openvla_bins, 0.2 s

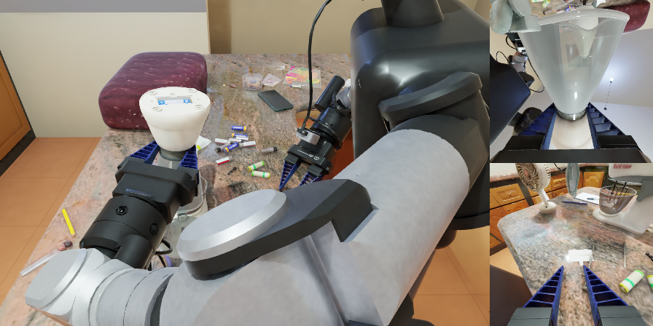R 107 67 872, -59 78 -22, -73 -40 56, 40. L -115 -31 597, 21 -63 75, -98 -18 13, 54. Camera 588, 0 -81 -59

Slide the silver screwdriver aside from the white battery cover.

129 131 128 128 129 128 100 128 128 128 128 128 128 32
